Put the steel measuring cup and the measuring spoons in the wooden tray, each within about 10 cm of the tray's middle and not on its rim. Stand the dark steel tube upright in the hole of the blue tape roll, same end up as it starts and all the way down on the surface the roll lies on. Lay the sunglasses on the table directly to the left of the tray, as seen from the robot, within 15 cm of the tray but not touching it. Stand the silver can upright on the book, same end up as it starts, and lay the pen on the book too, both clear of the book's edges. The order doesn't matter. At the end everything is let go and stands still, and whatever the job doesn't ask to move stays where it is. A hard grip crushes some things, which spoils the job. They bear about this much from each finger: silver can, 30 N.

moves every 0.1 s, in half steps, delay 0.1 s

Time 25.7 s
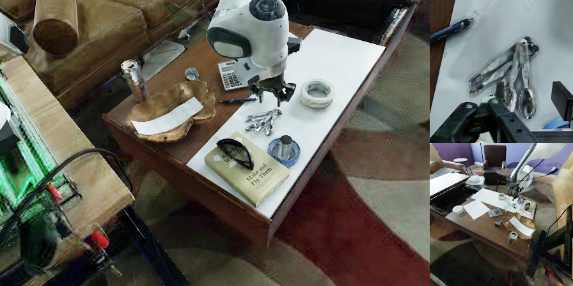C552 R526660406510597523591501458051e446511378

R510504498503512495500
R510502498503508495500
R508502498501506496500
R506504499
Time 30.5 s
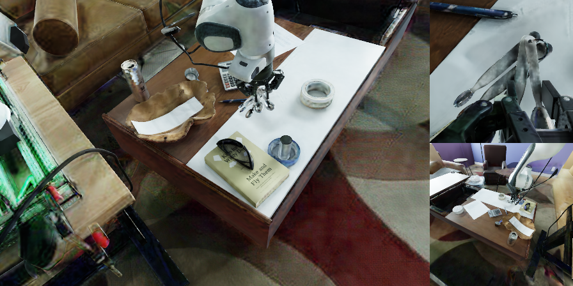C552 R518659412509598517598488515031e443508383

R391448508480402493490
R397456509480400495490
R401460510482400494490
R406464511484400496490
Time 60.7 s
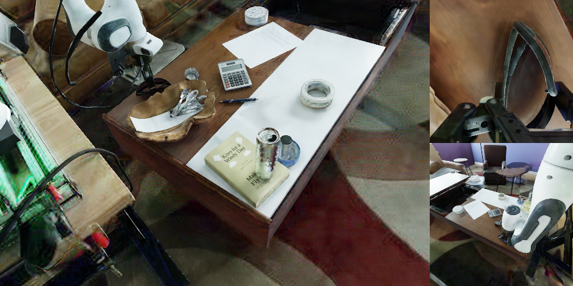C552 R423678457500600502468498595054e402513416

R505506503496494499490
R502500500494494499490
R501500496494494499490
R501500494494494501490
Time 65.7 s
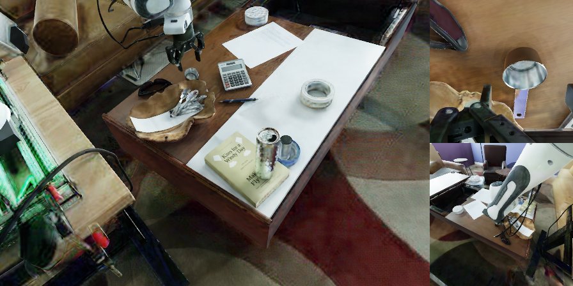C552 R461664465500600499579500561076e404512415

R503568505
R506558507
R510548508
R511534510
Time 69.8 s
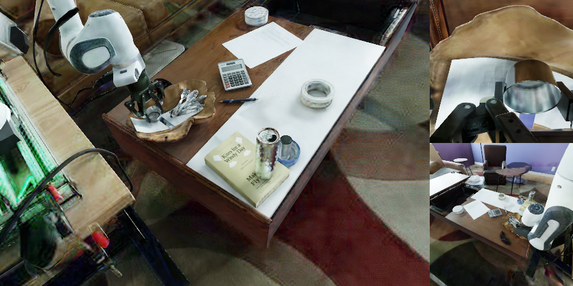C552 R432674415515598485567501575054e396509418

R519502493
R518500489
R516500490
R516500490
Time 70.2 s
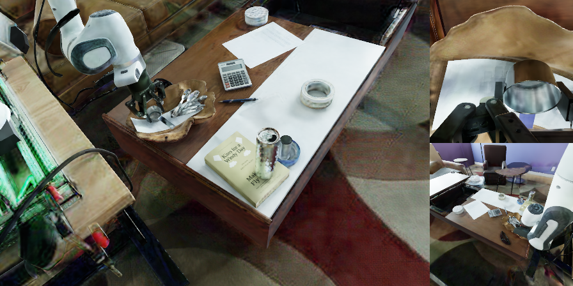C552 R432675415515598485567501575054e396509417

R514500490
R512498491
R507498494
R503496497
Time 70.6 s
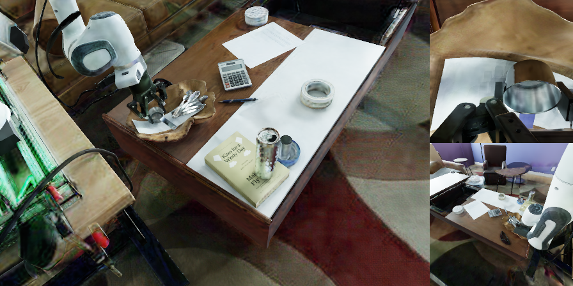C552 R434675415517598486566500575054e396510417

R501496498
R502496500
R500496500
R500496500
R500496500
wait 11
R500496498498500500514
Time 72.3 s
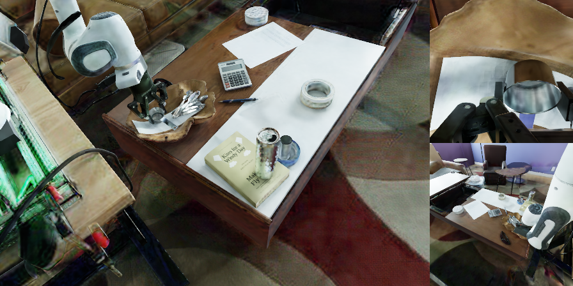C552 R434675414517597486567499575054e397510417

R500496498498500500512
R498498499498500500512
R498498499498500500506
R496500499
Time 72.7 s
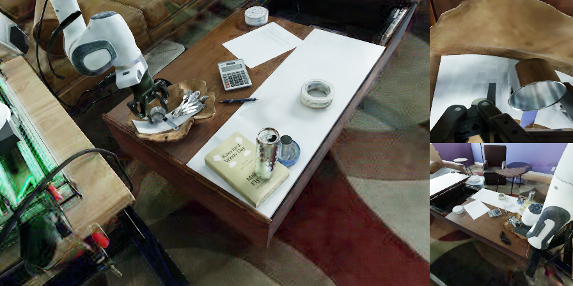C552 R435675414517597486567499575066e397510417

R496500499
R496500499
R496500499
hold
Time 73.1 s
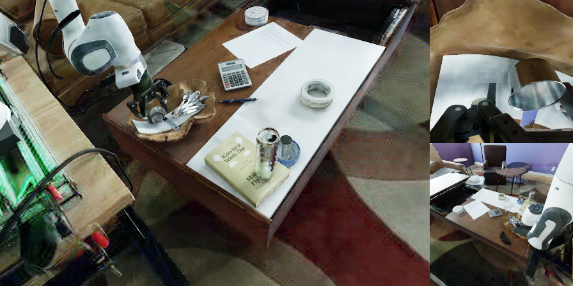C552 R434675414518597485566499575066e396510418

hold
hold
hold
hold
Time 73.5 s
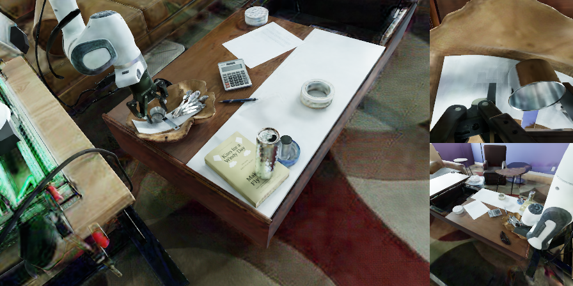C552 R434675414517597485566500575066e395509418

R500480498
R500460498
R509430502
R516406506
R560410518501486504466
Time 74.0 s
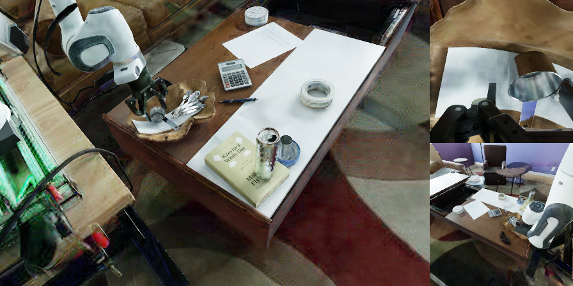C552 R434672414517597485567500574066e395507418

R599420527501474506466
R642444535502456508469
R670464537502446510479
R685484541502438510488
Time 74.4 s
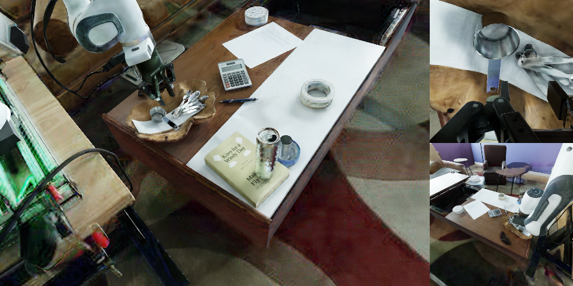C552 R449658418518597487558500582038e401496415

R691498548504434509500
R692508554504432507500
R689516559503430505500
R677528558505438503500
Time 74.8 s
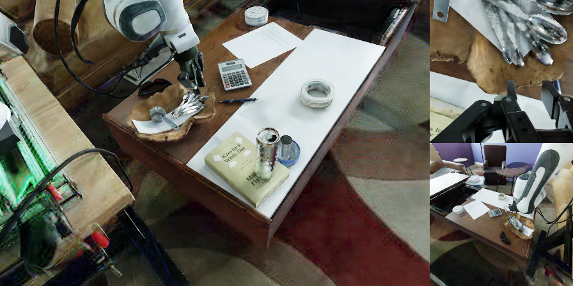C552 R476654423517598493531502595031e417494407

R662540557504444501500
R621556549504458499500
R589566542504468499500
R551560533503478497500
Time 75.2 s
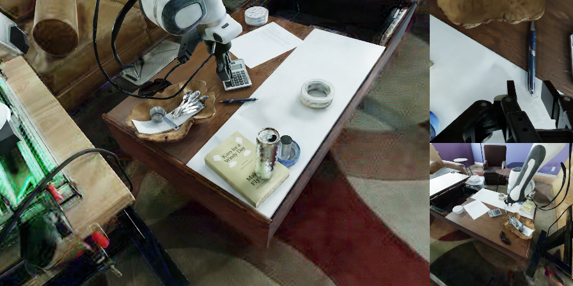C552 R498655427516599497508502600031e429500399

R528550528503484497500
R515536521503488497500
R513526518504490499500
R514520515504492499500
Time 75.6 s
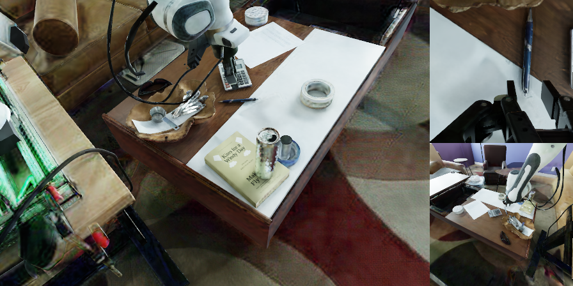C552 R501659430516599498504501600031e431506398

R514518513502492500500
R510516508502494500500
R507514502
R502510501
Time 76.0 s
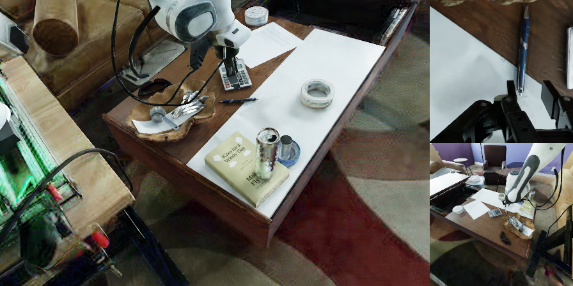C552 R503661431517599500501500600031e432508397

R500504502
hold
R499496502
R498496500
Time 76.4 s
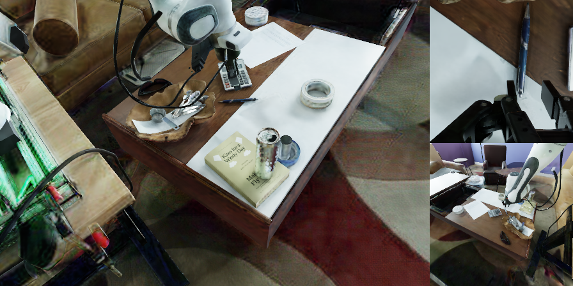C552 R503662431517599500500500600031e432510397

R498496499
R498496499
R498496499
R498496499
R498496499
R498496499
R498496499
R498496499
R498496499
R498496499
R499496496
R499496496
R499496496
R499498496
hold
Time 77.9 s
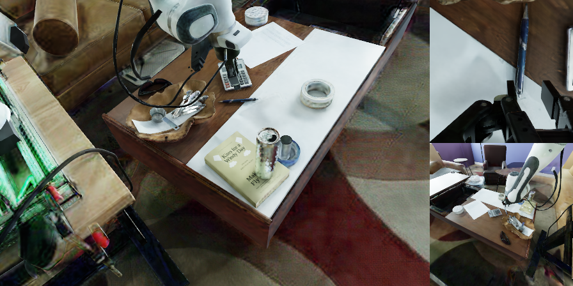C552 R503662432517599500500500600031e432509397

hold
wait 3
R503520503500502498500
R501538506501506498500
R502568508501508498500
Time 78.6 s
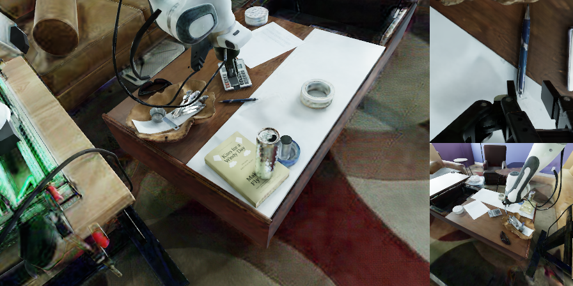C552 R503662431516599500500500600031e432510397

R504594509501510498500
R511600510501508498500
R513598511501506498500
R515580513
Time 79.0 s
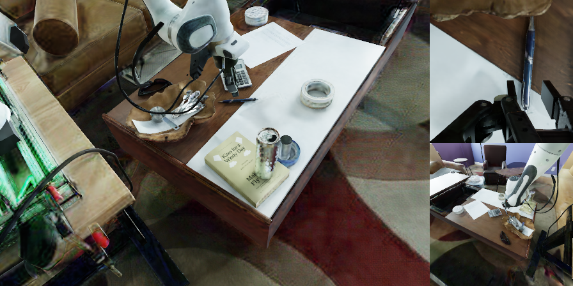C552 R501670430516599499503501600031e431516397

R516564515
R514548515
R512538514
R509528512
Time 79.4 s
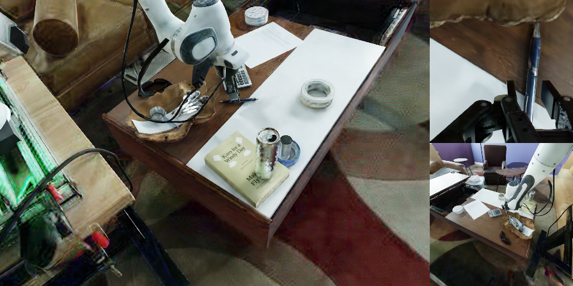C552 R502677431518598499503500600031e431525396

R506524509
R504520507
R503520505
R503520503
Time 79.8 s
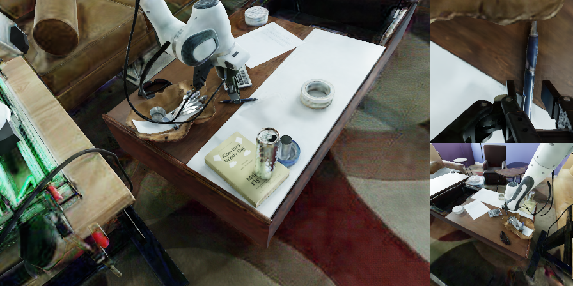C552 R503678432518598499503500600031e430527396

R503520503
R503516505500504502468
R506510507502502500468
R506504509502500500471
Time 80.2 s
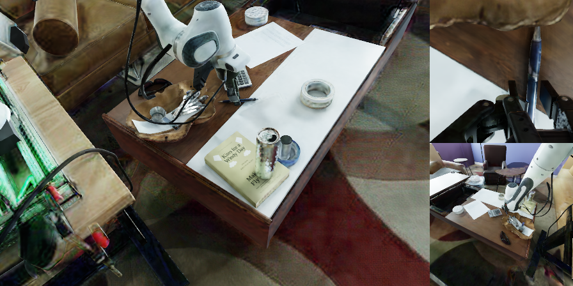C552 R502680431517599499505501600023e430529395

R506498507502500500481
R503496503500500500491
R500496500500500500492
R500498498500500500492
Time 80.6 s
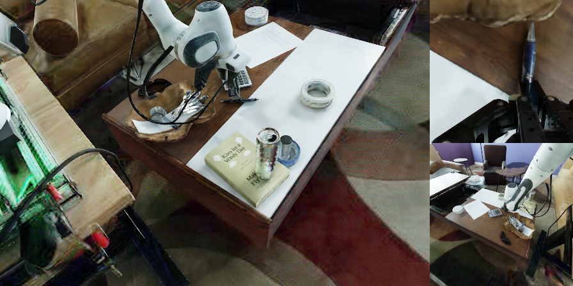C552 R503681432517598499505500600007e430530395

R499498496500500500492
R497498497
R497498497
hold
R497498497
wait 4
R500496500
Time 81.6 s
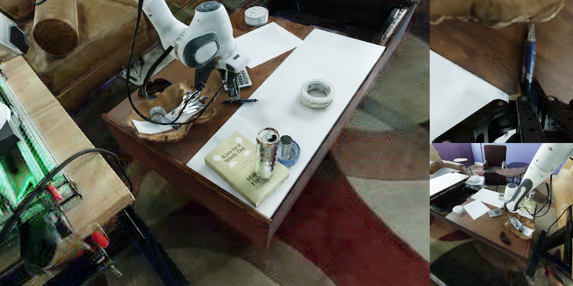C552 R503681432517599499505500600007e430530395

R500496500
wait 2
R500496502
R500496502
R500498502
hold
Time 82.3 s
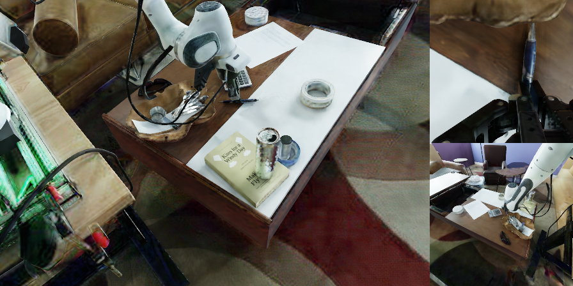C552 R503680432517598499505500600007e430529395

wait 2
R499480502
R499460502
R498420492500504502492
R493386481500508502492
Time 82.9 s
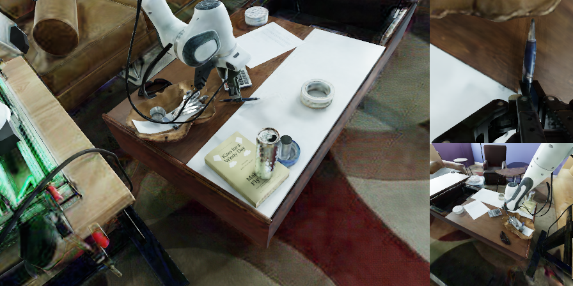C552 R504678432518598500506499600007e431526396

R486366442499514504492
R476358403499520504492
R468360368498524507492
R464364346498526507492
